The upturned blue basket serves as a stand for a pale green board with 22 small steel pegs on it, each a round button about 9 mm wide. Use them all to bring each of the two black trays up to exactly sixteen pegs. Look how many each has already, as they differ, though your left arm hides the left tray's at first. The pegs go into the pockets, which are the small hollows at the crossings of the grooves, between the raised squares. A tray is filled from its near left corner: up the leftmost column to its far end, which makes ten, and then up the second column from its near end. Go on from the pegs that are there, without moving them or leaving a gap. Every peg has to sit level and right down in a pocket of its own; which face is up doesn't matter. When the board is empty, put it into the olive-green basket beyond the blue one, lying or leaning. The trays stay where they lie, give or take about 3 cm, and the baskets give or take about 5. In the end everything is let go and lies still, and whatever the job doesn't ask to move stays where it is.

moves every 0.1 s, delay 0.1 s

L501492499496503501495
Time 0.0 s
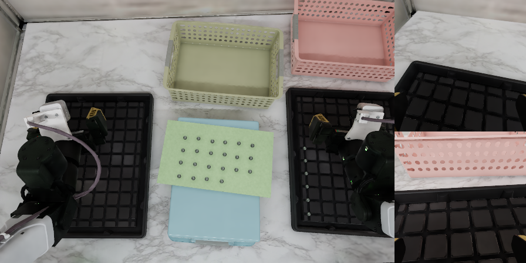C571 R586659313510546588599499489093 L427646311483537591598497520093

L503485498493505502495
L514477493488509504492
L525470490485513506492
L535482482480515507492
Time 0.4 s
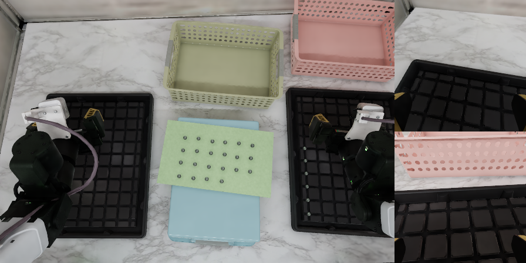C571 R586659313510546588599499489093 L429640311485543589599501516083

L543497475476517507492
L543510469473516508492
L540511467472515508492
L538506467474514509492
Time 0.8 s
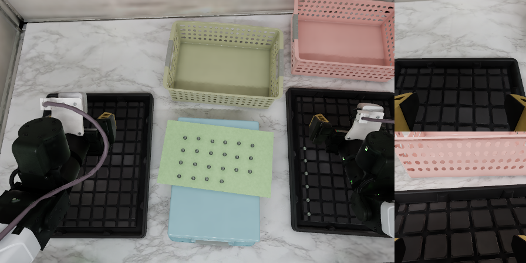C571 R586659313510546588599499489093 L444639305498561579600508496071

L536501468476514509492
L534504468476513509492
L531509468475512510492
L531510467474512511492
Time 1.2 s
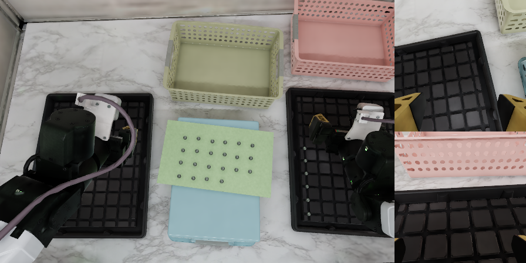C571 R586659313510546588599499489093 L458637298507576565597511477059

L531509467475511511492
L531507467475511510492
L530507466476510510492
L530508466475511510492
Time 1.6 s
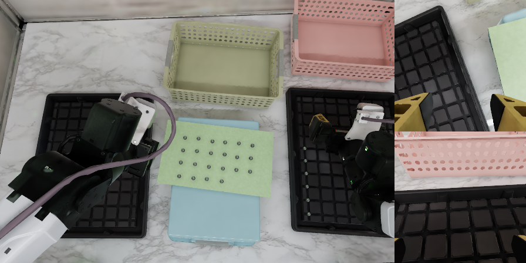C571 R586659313510546588599499489093 L471638292508588547591513460047

L531509465475511509492
L518508472480507507492
L515510472481506506492
L513509472482506506492
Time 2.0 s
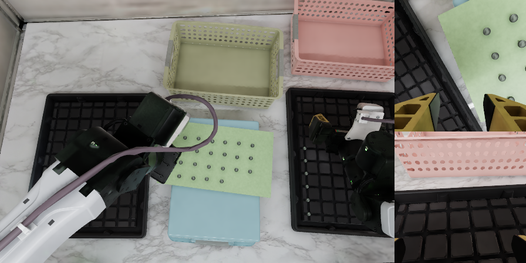C571 R586659313510546588599499489093 L480640287506595531585511449035

L518509474483507506492
L513507478486505504492
L508508480486504505492
L504508482486504505492
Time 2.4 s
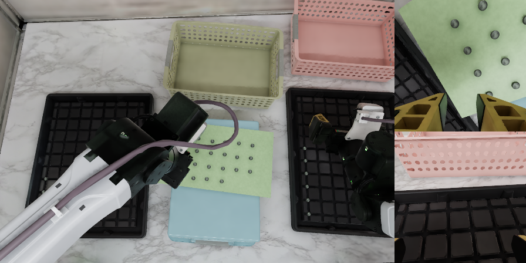C571 R586659313510546588599499489093 L486643283505598520581508442023

L506509483486505505495
L505509482487506505500
L503507482488506504500
L502505484489506504500
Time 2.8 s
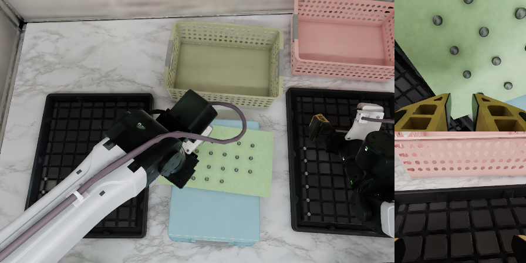C571 R586659313510546588599499489093 L488646281503599512579505439018

L501505485489506504500
L501507485489506504500
L500507485489506504500
L499505485491505504500
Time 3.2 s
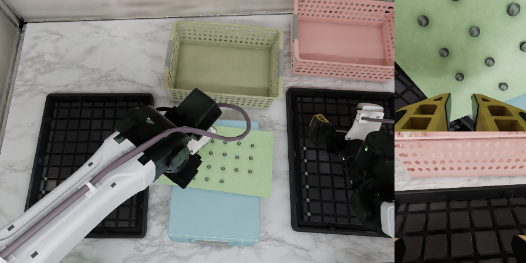C571 R586659313510546588599499489093 L489647281502600507577503437018

L499502487493504503500
L498500488494503503500
L498500488494503503500
L498500488494502503500
L498500488494502503500
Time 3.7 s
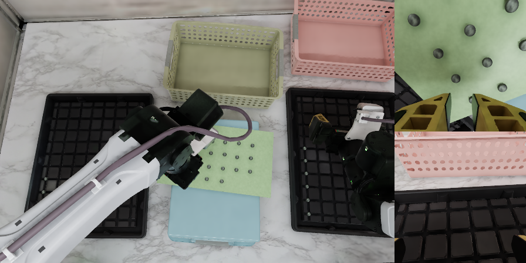C571 R586659313510546588599499489093 L489648280502600506576502435018

L498500489494502503500
L497501492495501502500
L497501495497501502500
L498500497
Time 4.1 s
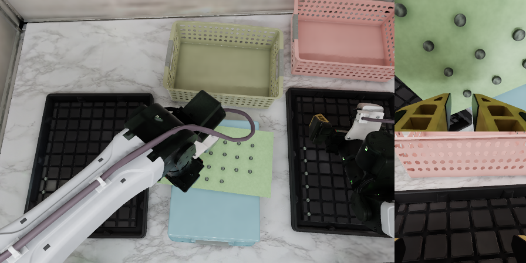C571 R586659313510546588599499489093 L489648277500600501575501434018

hold
hold
hold
hold
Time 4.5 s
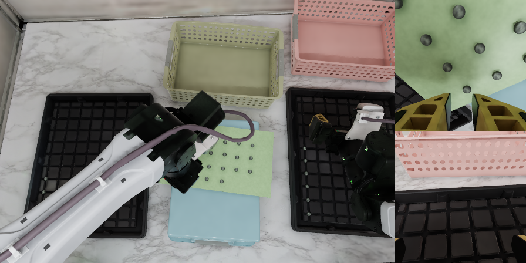C571 R586659313510546588599499489093 L489648277499600500575501434018

L501502500
L501505498
L501506497
L500508496
L499510497
L499511498
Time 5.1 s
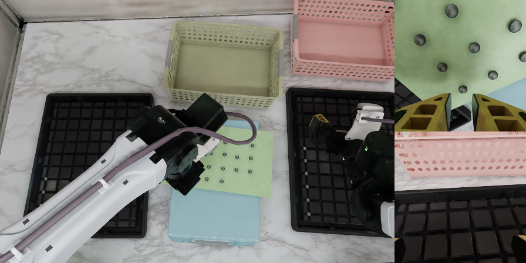C571 R586659313510546588599499489093 L489649276498600499574501433018

L501510501
L502509502502498498500
L502509502502498498500
L502509502502498498500
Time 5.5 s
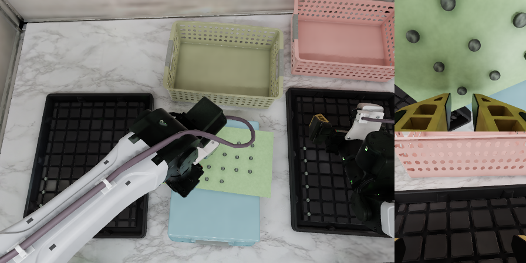C571 R586659313510546588599499489093 L489650275498600499574501433018

L502507502502498498500
L502506502502498498500
L501505502502498498500
L501505502
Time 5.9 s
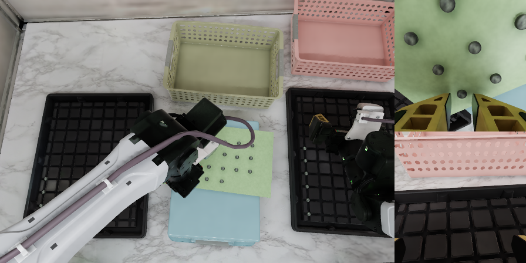C571 R586659313510546588599499489093 L489651275498600499574501433018

L501505501
L501503502
L501502501
L500502501
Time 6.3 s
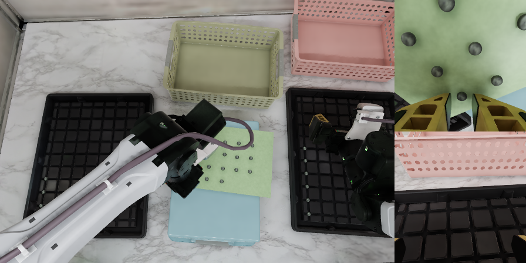C571 R586659313510546588599499489093 L489652275499600499574501433018

hold
hold
hold
hold
